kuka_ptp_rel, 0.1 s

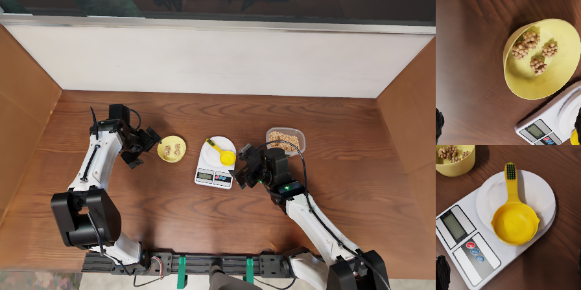R joints 18 75 40 -6 -20 -18, 329 -85 143, 56 54 -63, 70 -72 0, 95. L joints 8 102 83 -60 17 -38, 374 256 137, 22 -25 -94, 67 -66 33, 95. Camera 26 12 890, 45 -1 -89, 2 -100 2

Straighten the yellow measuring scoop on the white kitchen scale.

R: PTP_REL {A1 -0.17, A2 1.21, A3 -1.40, A4 4.44, A5 -0.56, A6 0.35}
R: GRIP(95.4)
L: PTP_REL {A1 0.00, A2 0.00, A3 0.05, A4 -0.02, A5 0.00, A6 0.02}
L: GRIP(95.4)
